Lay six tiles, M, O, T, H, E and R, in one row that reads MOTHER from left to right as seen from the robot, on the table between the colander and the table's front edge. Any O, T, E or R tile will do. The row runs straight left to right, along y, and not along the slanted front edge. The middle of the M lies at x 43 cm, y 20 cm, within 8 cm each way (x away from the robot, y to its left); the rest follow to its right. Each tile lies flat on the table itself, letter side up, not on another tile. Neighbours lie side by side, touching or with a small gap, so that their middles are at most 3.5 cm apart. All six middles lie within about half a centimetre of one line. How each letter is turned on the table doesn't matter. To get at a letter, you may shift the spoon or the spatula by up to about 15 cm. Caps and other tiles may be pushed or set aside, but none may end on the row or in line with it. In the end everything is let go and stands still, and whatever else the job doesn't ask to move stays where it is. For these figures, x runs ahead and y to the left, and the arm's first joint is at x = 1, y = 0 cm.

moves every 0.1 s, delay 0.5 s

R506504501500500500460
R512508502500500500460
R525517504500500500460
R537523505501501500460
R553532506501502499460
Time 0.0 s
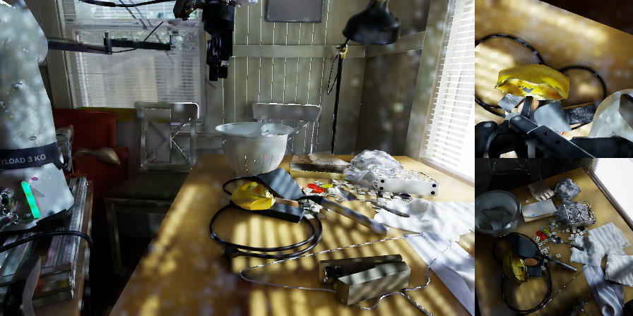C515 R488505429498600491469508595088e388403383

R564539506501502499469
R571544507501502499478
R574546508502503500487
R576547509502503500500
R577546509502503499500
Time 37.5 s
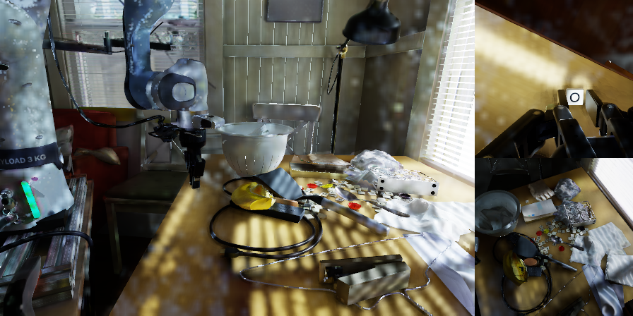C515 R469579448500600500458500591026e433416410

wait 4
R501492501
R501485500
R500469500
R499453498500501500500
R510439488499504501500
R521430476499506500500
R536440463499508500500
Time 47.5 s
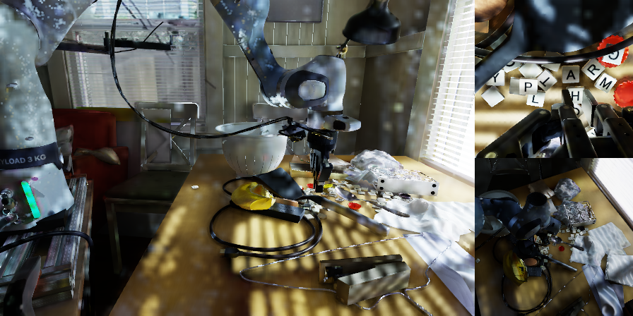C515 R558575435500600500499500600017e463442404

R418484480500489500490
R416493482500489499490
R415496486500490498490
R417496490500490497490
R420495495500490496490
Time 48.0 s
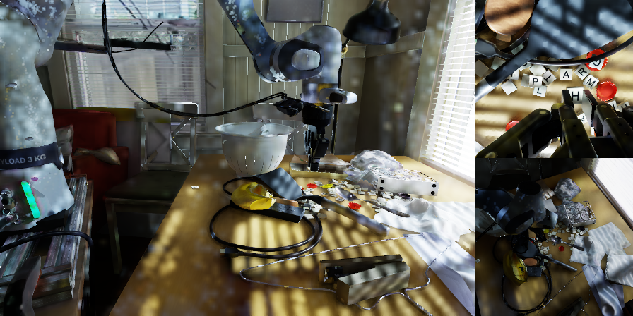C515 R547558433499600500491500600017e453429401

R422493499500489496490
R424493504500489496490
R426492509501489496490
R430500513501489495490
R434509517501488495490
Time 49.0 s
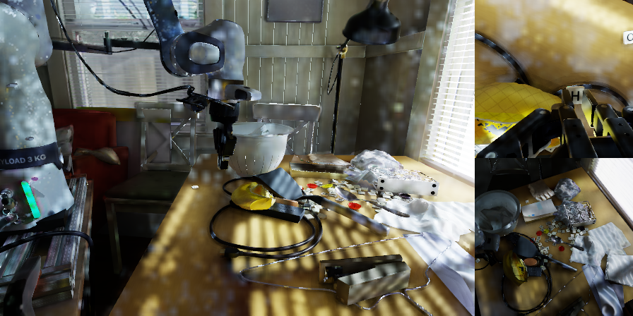C515 R485560431497600499464500593017e423408396

R513530511
R515524512
R517519513
R518514513
R518510513
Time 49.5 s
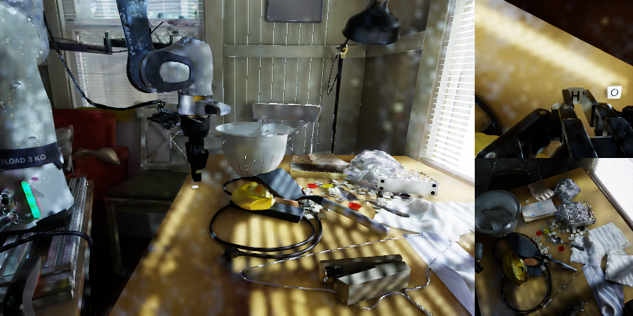C515 R472571432498600499458500591017e424409398

R517508512
R517507512
R517507511
R514507510
R509507507
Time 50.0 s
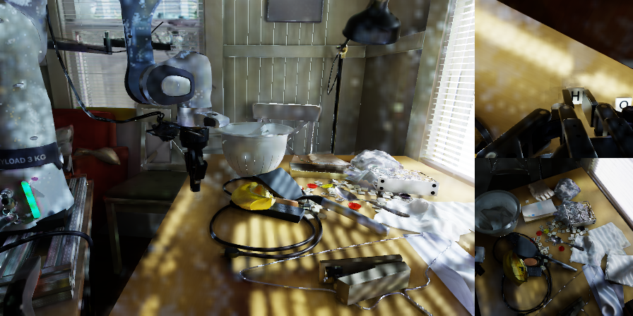C515 R472576432498600499458500591017e430412401

R506505504
R504504503
R504503503
R504503503
R504503503
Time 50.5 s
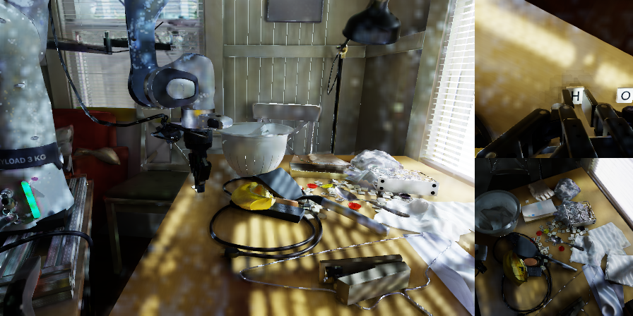C515 R475577434500600499458500591017e432413403

R504503503
R504503503
R504503503
R505503503
R505502503
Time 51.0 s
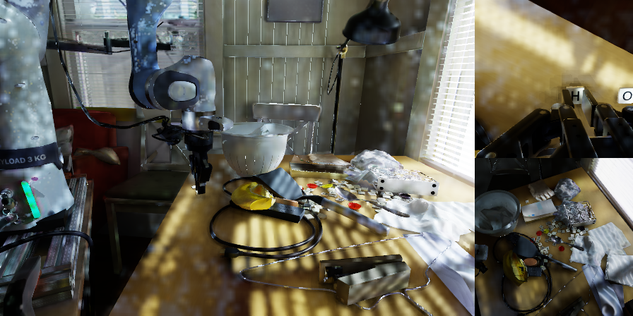C515 R475578434500600499458500591017e434414403

R504502502
R503501502
R502501502
R502501502
hold
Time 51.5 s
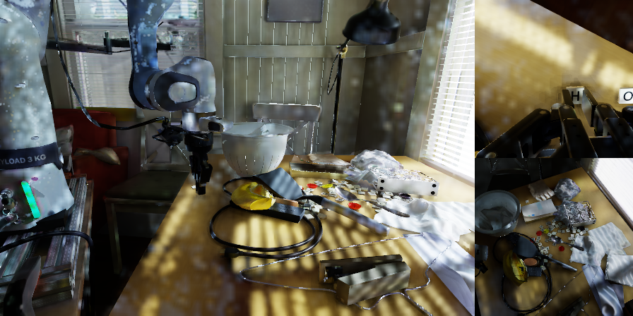C515 R475579435500600500458500591017e434415404

hold
hold
hold
hold
hold
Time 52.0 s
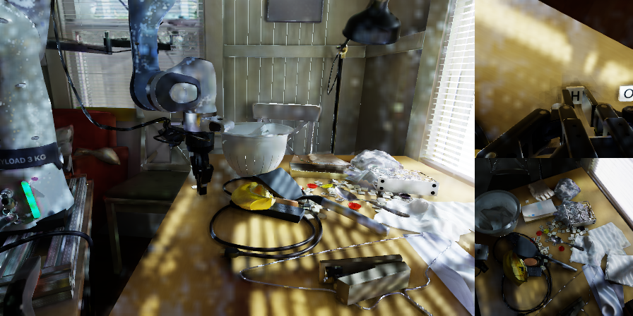C515 R476579435500600500459500591017e435415404

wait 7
R500500499500500500514
R500501499500500500509
R500501499500500500509
R499501500
R499501500
hold
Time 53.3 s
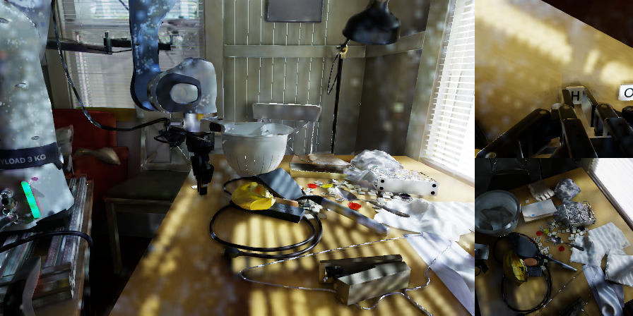C515 R476579435500600500459500591017e435415404

R499493500
R499486500
R500470500
R499454499500499500500
R512439494500494501476
R524430488500489500476
R542439483499484500479
R556452482499482500488
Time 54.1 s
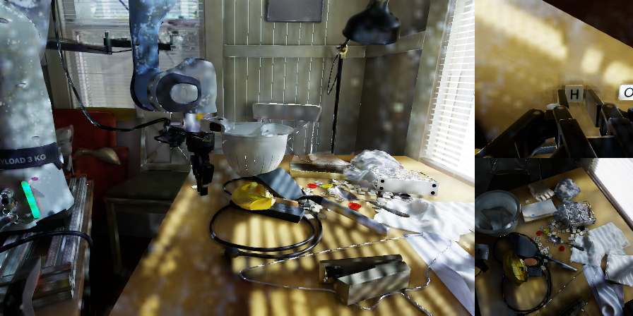C515 R477579436501600500458500591026e433414403

R565471485500482502500
R571487488500483503500
R574498492501483504500
R577505496501483504500
R579508500501483504498
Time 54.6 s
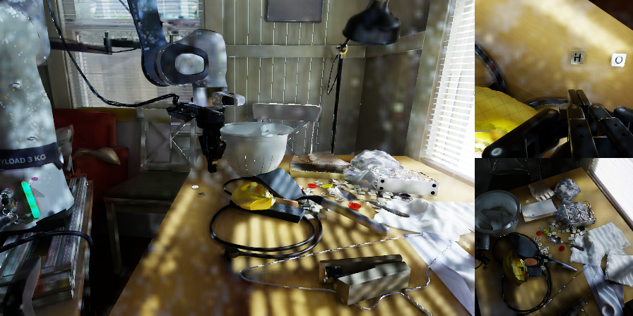C515 R488559434503600499447502585002e424408397

R580508502500483504498
R581507505500483504498
R582505506500482504498
R583505508500482503498
R584504510500482503498
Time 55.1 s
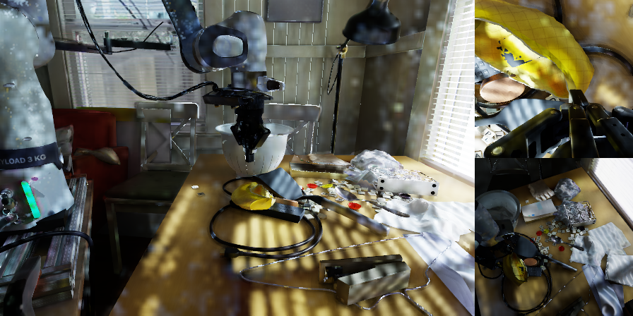C515 R515555430503600500432503573002e432412395

R582511512501482503498
R581518514501481503498
R567532513501485503498
R555543512502488503498
R535545510502492503498
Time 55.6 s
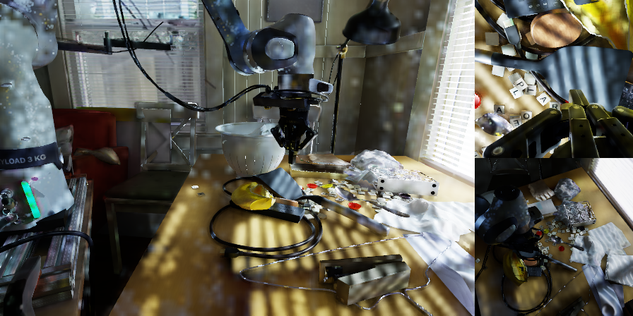C515 R543555431503600499419503558002e449424397

R521541508502495503498
R511529506502496503498
R507519506502497502498
R505510506502497501498
R504505505502498501498
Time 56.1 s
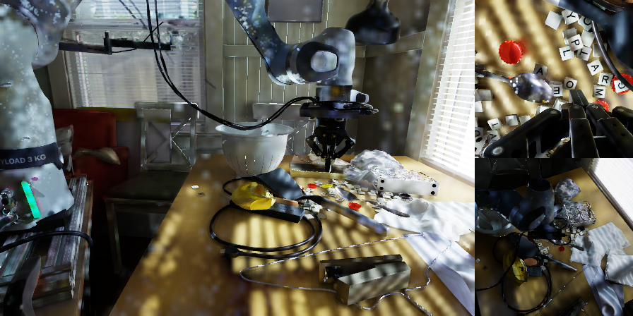C515 R565566434502600498411503545002e464441399

R504502505502498501498
R503500505502498500498
R503499505502498500498
R502499505502498500498
R502499505502498500498
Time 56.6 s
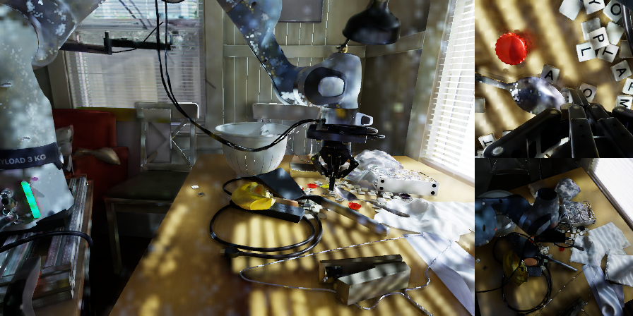C515 R567576434500600498410501544002e469451400

R502499505502498500498
R502499505502498500498
R502499505502498500498
R502499504502498501498
R502500502
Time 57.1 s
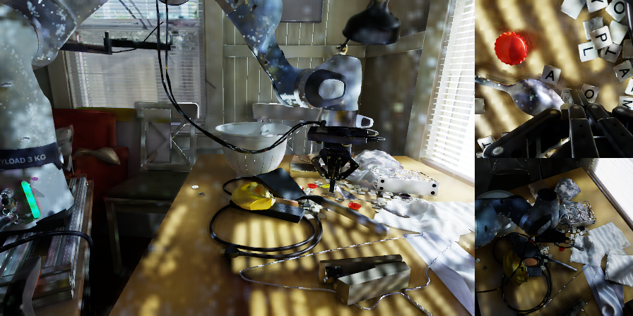C515 R567577434500600498410501544002e469452401

hold
R500502500
R499501499501500501530
R498501499501500501530
R498500499501501501527
R498499499501501501518
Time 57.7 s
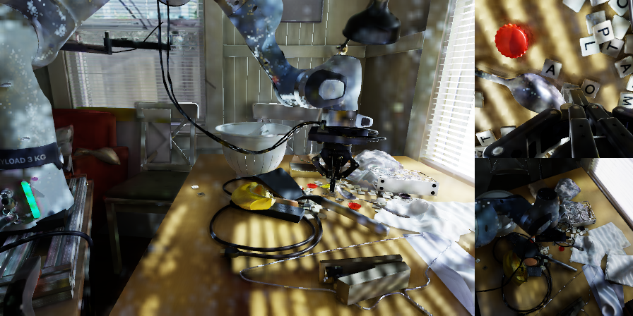C515 R568577436501600499409502542002e470453401

R498499499501501501509
R498500499
R498500500
R497500501
R497500501
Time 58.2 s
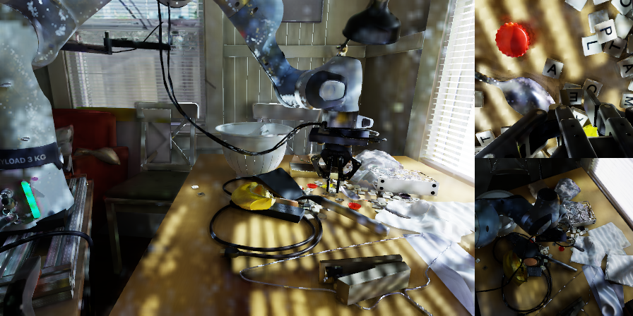C515 R568577436501600499409501542027e470453401

R497500501
R498500500
R498500500
hold
hold
hold
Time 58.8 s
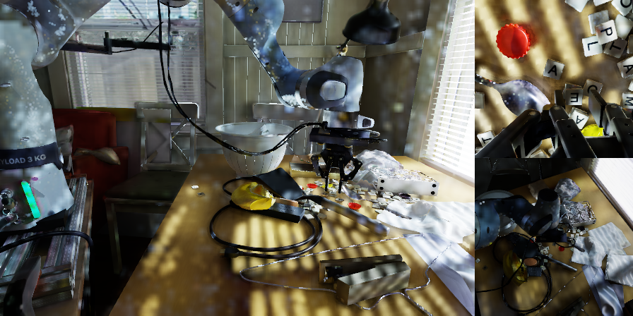C515 R568577435501600499409501542032e470453400

hold
hold
R499500500
R499501500
hold
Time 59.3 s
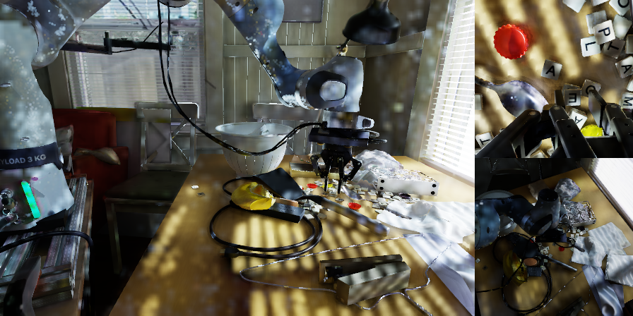C515 R568578435500600500409500542032e470453400

hold
R499502500
R499502500
R500503500
R500502500
R501502500
R501502500
R501502500
R501502500
R502502500
R502502500
R502501500
R503500500
R502500500
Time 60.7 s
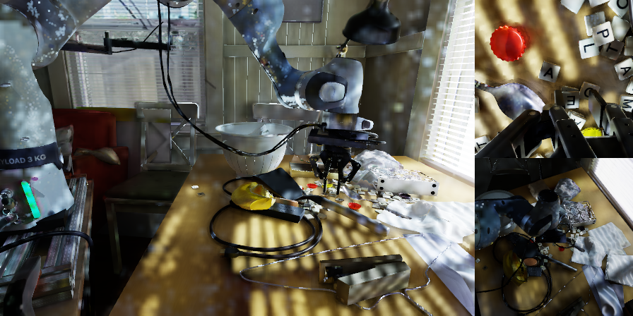C515 R567578435499600500409500542032e470454400

hold
hold
R501501500500500500468
R500501500500500500468
R500501500500500500471
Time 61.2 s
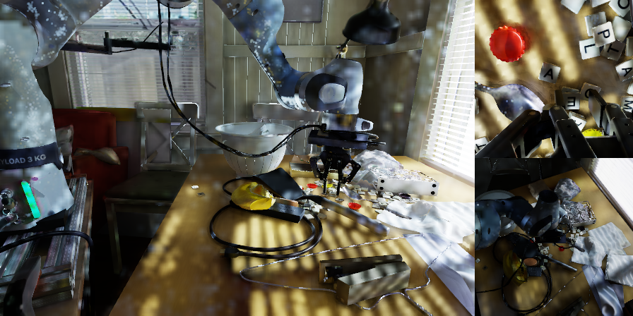C515 R567579435500600500409500542032e470454400

R500500500500500500480
R500497500500500500482
R500493500500500500482
R500493500500500500482
R500493500
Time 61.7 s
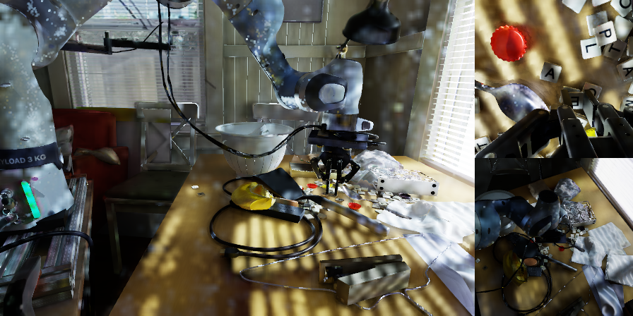C515 R568579435500600500409500542017e470454400

R500492500
R500492500
R500492500
R499493500
R498495500
R497497500
R496499499
R496500499
R496500499
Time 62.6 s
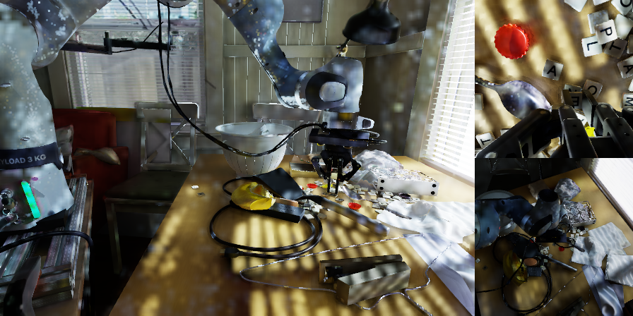C515 R568577435501600500409501542017e470453400

R496500499
R497500500
R497500500
hold
hold
R499493500
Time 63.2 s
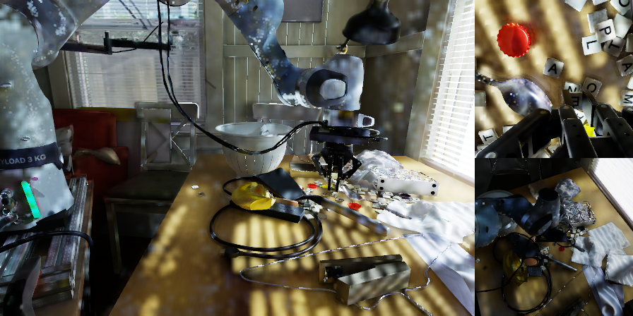C515 R568576435501600500409501542017e470453400

R499486500
R498471500
R498459500500501500490
R480451498501506500490
R463449496501511500490
R442461493500515500490
R427474490499518500490
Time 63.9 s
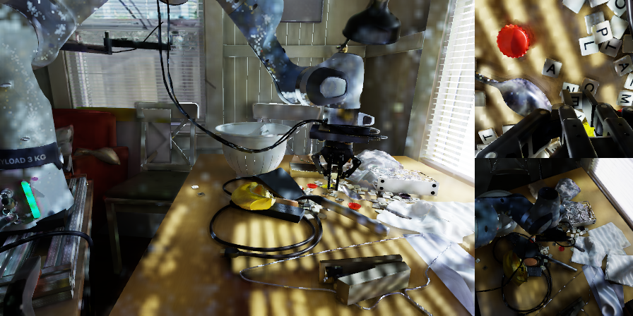C515 R568574435500600499409500542017e468450400

R419487490499519499490
R415495490500518499490
R415497490500518498490
R417497490500518497490
R419495491500518496490
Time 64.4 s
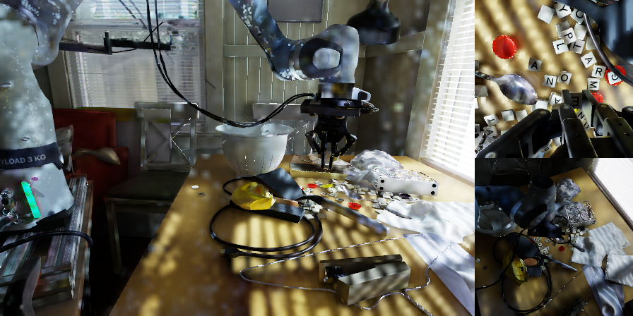C515 R558558435499600500414499552017e460436399

R421493492500518496490
R422492492500518496490
R424492493500518496490
R425492493500518496490
R427493494500518496490
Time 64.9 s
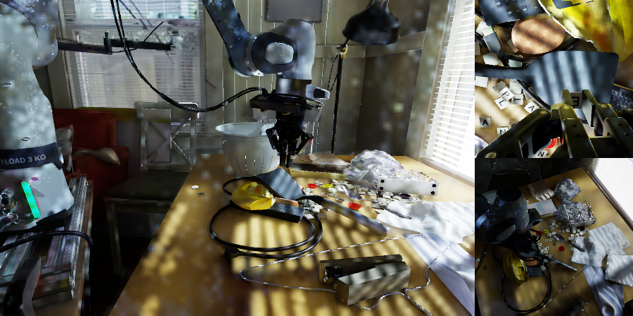C515 R527558432497600500427498568017e444420397

R431503495501518495490
R435512497501518495490
R451525499501515495490
R465533502501511496490
R486534505501506497490
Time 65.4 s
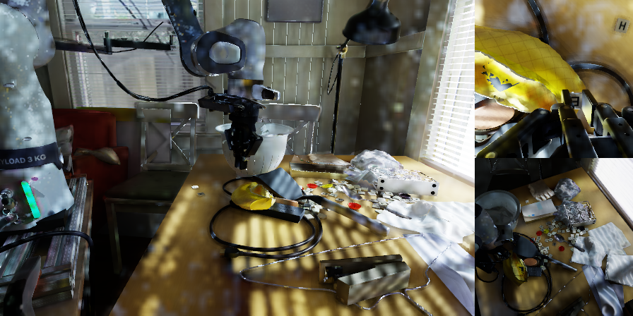C515 R497559429496600499443499582017e428410395

R500534508501503497490
R509531510501501497490
R513528511
R513523511
R515518512
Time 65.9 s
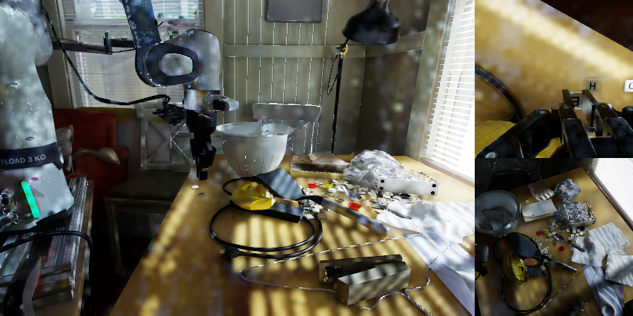C515 R475567425498600499458500591017e421407395

R516513513
R516509513
R516507513
R516506512
R516506512
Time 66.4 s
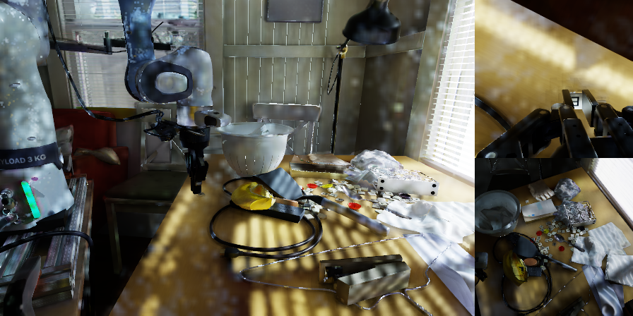C515 R473575424498600499459500591017e428410398

R515507512
R513507510
R510507509
R509506508
R509505507
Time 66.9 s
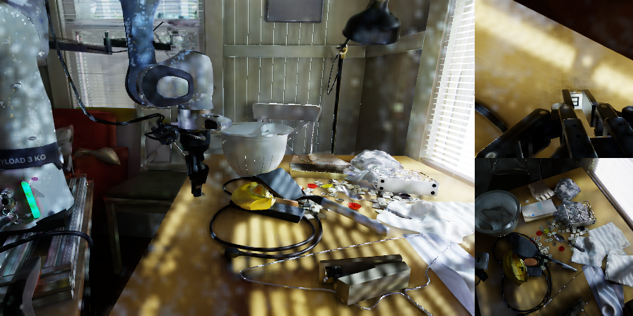C515 R474576425499600499459500591017e431412399

R509505507
R509505507
R508505506
R505505504
R503504503
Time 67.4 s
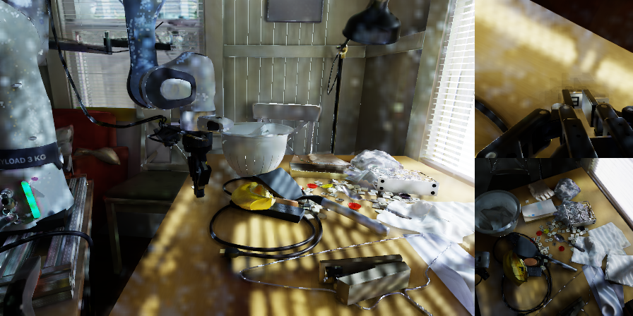C515 R475577426499600499459500591017e433413400

R502503502
R502502502
R502501502
R502500502
R502500501
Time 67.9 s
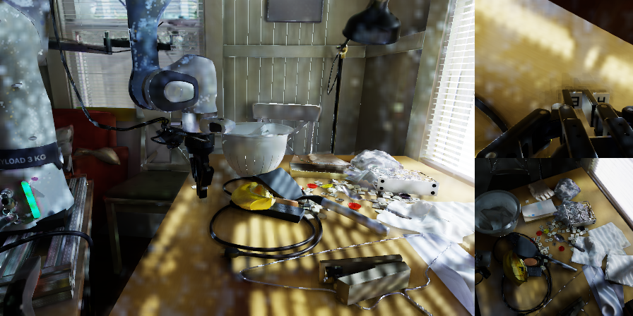C515 R477578427500600500458500591017e434414401

hold
hold
hold
hold
hold
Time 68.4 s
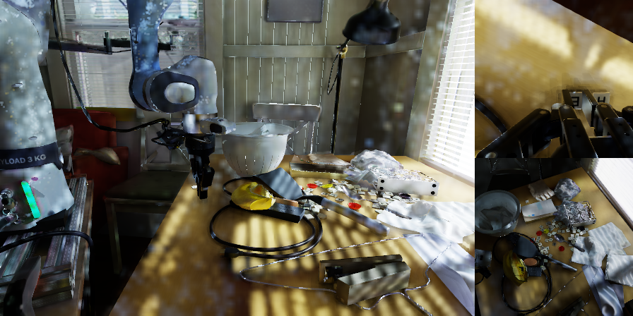C515 R477579427500600500458500591017e435414401

R500501500500500500514
R500502500500500500509
R500502500500500500509
hold
hold
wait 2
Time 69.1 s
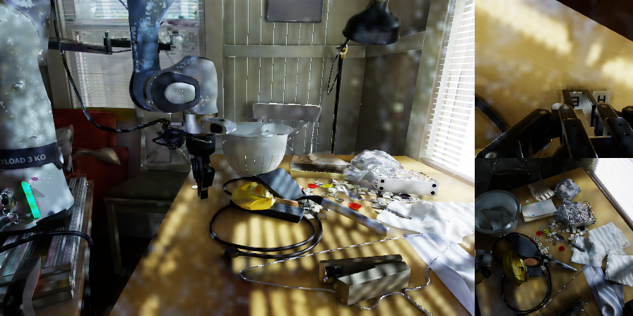C515 R478579427501600500458500591024e435414401

hold
R500493500
R500486500
R499470500
R499456499
R510441495500496501500
R521432490499492501500
R539439487499489501500
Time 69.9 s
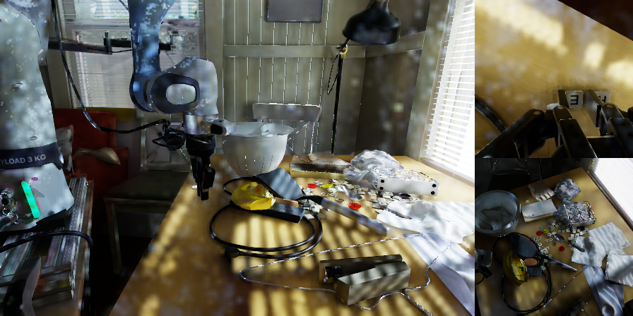C515 R478579428501600500458500591026e434414400

R552451487500487500500
R562470491500487501500
R567486495501487503500
R570497501501488504500
R573505507501488504500
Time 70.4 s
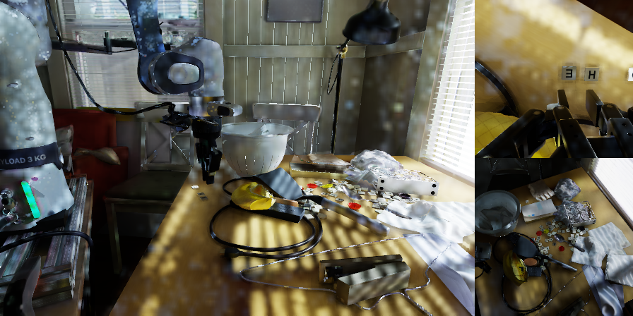C515 R485564428501600500454501589026e426409396

R575508513500488504500
R575509517500487504500
R575508522500487504500
R575507525500487503500
R573514527500487503500
